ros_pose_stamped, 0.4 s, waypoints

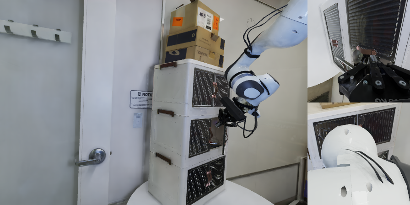R 626 -206 484, 69 -1 -73, 72 -1 69, 0. Camera 152 570 628, 82 -57 -4, -57 -82 5
pose: {position: {x: 0.6258, y: -0.2056, z: 0.4837}, orientation: {x: 0.661, y: 0.652, z: 0.259, w: 0.265}}
gripper: {position: 0.0000}

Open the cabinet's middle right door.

pose: {position: {x: 0.5857, y: -0.2532, z: 0.4759}, orientation: {x: 0.703, y: 0.614, z: 0.235, w: 0.269}}
